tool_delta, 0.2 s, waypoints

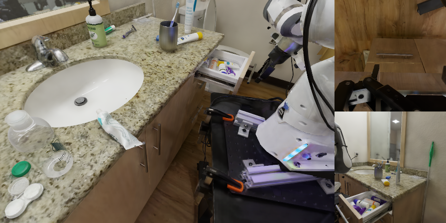R 471 455 699, -23 96 13, -50 0 -87, 88. Camera 355, 3 71 70, 100 -4 0

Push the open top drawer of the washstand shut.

R460491515500503501500
